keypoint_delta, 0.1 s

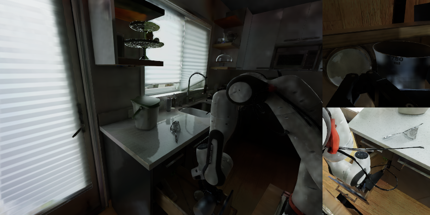R 311 729 577, 22 97 -11, 63 -22 -75, 69. Camera 466, 1 28 96, 100 -2 0

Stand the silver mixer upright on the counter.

R496487499526490471475509530
